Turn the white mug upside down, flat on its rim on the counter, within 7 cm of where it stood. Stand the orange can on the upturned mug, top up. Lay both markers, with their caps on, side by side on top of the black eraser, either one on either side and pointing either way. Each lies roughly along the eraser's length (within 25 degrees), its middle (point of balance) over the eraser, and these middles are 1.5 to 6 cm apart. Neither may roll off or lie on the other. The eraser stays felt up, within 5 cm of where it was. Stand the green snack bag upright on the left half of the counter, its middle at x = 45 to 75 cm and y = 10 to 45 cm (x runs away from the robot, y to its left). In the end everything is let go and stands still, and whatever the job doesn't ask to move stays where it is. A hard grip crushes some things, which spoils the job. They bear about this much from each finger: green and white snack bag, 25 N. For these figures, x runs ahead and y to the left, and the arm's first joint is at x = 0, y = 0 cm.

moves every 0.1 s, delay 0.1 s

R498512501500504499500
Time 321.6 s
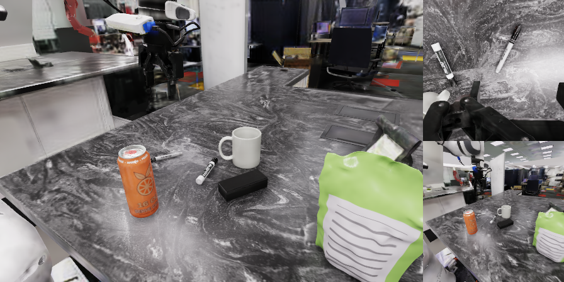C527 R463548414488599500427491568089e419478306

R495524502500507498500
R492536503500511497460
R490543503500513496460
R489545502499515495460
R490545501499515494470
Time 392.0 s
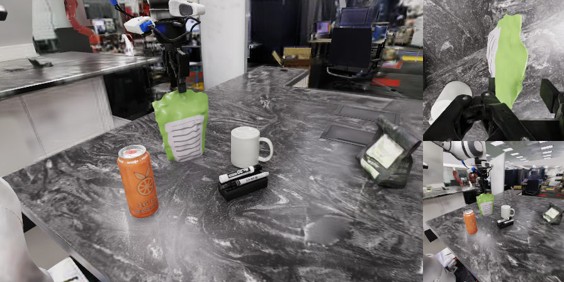C527 R474544422500600500453500588065e418479313

R490488460500491500524
R488497453500490500515
R486502449500489500506
R485503447500489499500
R484503447500489499500
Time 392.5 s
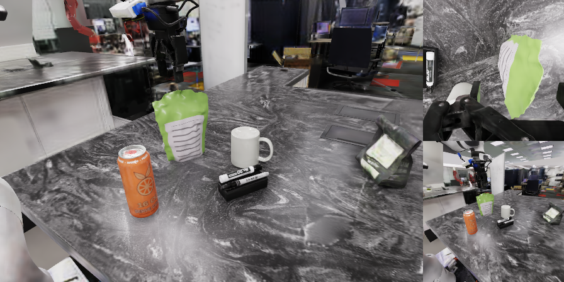C527 R471540409499600500442500581089e409480305

R483503448500489499500
R483504448501489499500
R483505449501489499500
R483508449501489500500
R483510450501489500500
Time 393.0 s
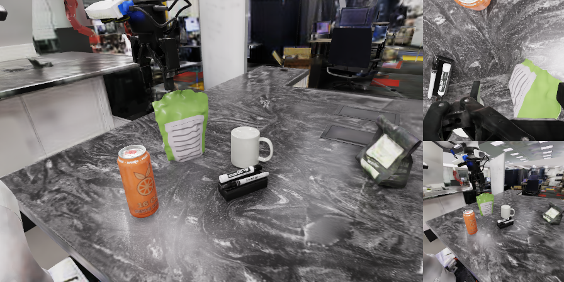C527 R466540391500600499431501572089e398483292

R484514451501490500500
R484516452501490500500
R485520453501490499500
R486522454501489499500
R490517466501492499500
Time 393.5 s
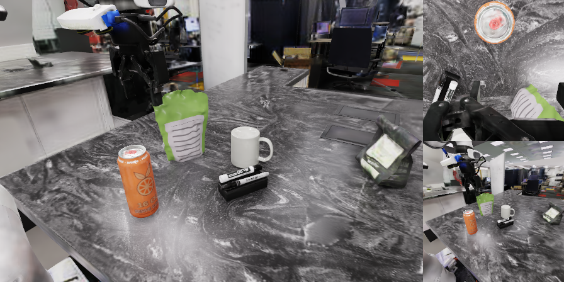C527 R461545376499600499422499563089e390489280

R492518469501493499500
R495517472500494498500
R496518473500494498500
R498514479500495498500
R499512481500496498500
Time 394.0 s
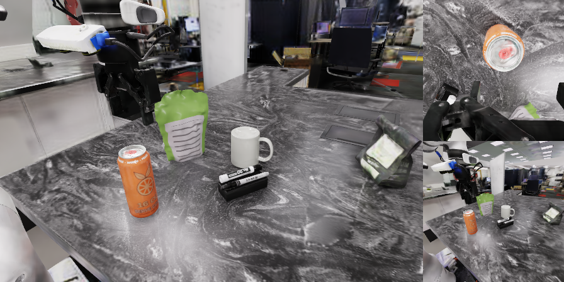C527 R457551367498600500418498556089e385495272

R500511483499496498500
R501510484499497498500
R502510485499497498500
R502509486499497498500
R502508487499497498500
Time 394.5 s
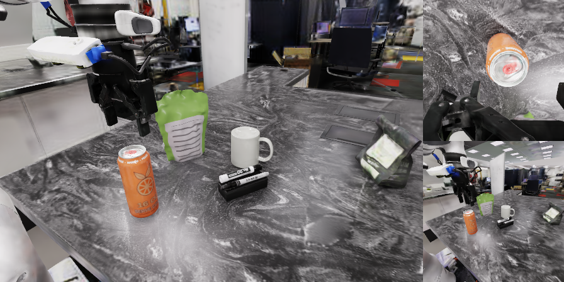C527 R456554363498600500416498554089e383499268

R502507487500497498500
R502507488500498498500
R503505490
R504503492
R504502494
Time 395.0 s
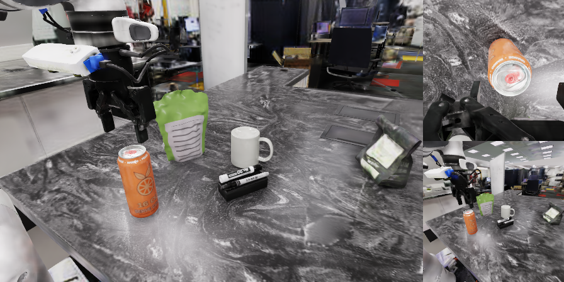C527 R455555361498600501415498552089e382501266

R505502495
R505502496
R505502496
R504501497
R502501499
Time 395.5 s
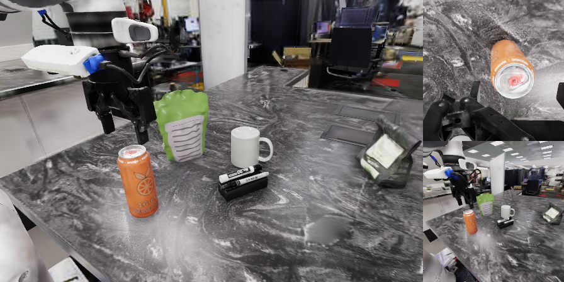C527 R456556359499600500414499551089e382501265

hold
hold
hold
R501500501
R501500502
hold
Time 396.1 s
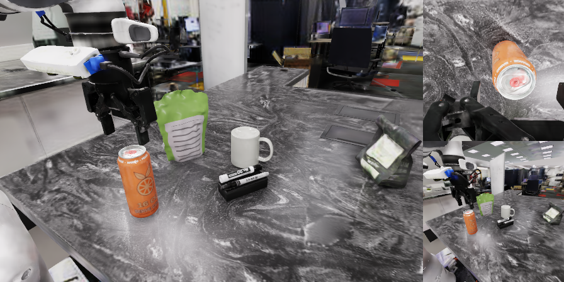C527 R456556359499600500414499551089e383501264

hold
hold
hold
hold
R500510503
R501519507
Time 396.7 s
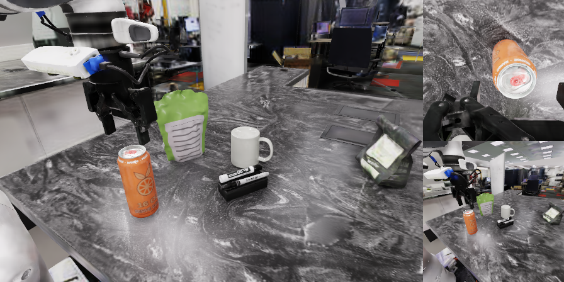C527 R456556360500600501414499552089e383501264

R500529507
R499533507
R498526505
R497523504
R497519504
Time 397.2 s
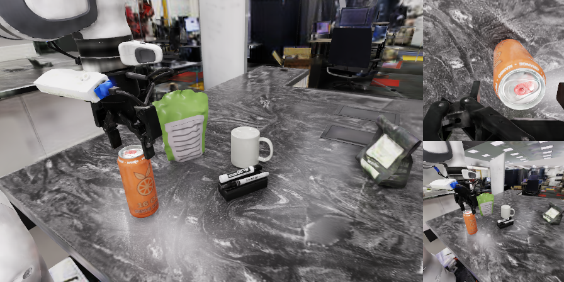C527 R457566361501600500414501552089e383501264

R497517504
R497515504
R496512504
R496511504
R496510504
